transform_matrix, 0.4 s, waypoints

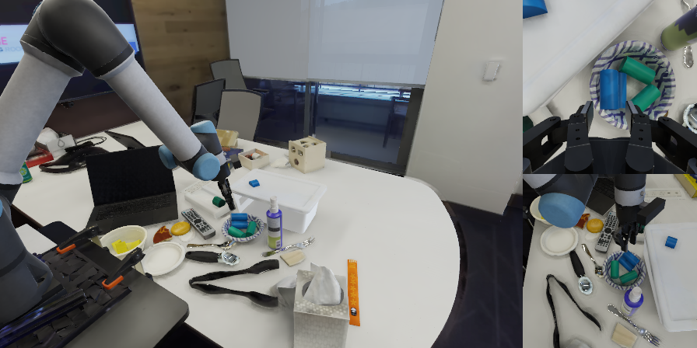R 595 -102 106, 6 -25 -97, -69 -71 14, 38. Camera -47 -660 653, 74 49 -46, 53 -85 -4
matrix: 0.718 -0.694 0.057 0.595 -0.663 -0.707 -0.246 -0.102 0.211 0.139 -0.968 0.106; gripper: 0.038

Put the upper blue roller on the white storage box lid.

matrix: 0.710 -0.703 0.045 0.595 -0.697 -0.710 -0.097 -0.110 0.100 0.038 -0.994 0.095
